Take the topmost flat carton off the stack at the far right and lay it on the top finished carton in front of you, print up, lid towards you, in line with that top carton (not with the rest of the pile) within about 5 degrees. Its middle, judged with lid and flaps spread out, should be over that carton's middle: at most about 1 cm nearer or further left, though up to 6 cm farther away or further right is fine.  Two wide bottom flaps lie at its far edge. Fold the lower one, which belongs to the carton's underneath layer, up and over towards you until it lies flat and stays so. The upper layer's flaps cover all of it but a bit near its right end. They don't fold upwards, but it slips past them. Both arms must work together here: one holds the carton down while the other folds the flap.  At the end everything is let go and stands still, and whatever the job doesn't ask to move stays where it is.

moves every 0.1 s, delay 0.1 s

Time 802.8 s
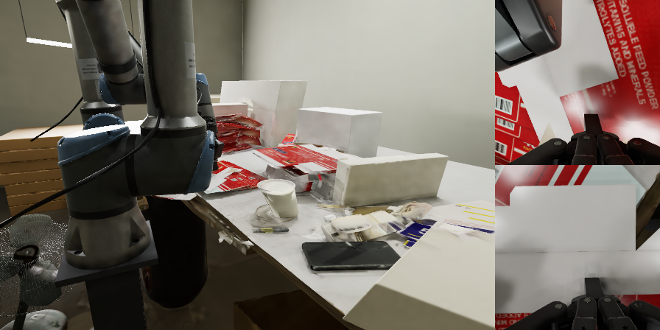C516 R456575467506600497459500409001 L473575495519596481432527568000

R501495500 L499495501
R501489500 L498490503
R500475501 L496480506500500500514
R499465502 L495473508500500499505
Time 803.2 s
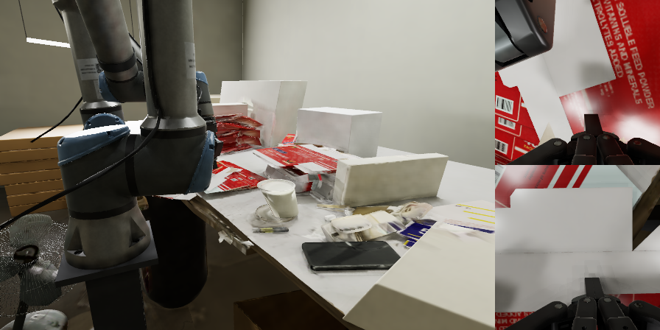C516 R456572467506600496459499409001 L472573496519596481431527568000

R497461503501500500518 L495470509500500499521
R496463503501500500518 L495471509500500499510
R495465504500500500534 L495472509500500500531
R495465504500500500521 L494471509500500500525
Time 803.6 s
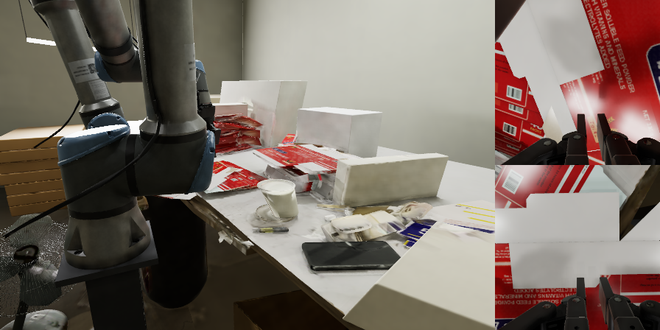C516 R455559467506600497459500409017 L470563498519596481432527568017

R494465504500500500534 L495471509500500500533
R494465504501500500521 L495471509500500499526
R494465504501500500535 L495471508500500499533
R494466504501500500521 L494471508500500499526
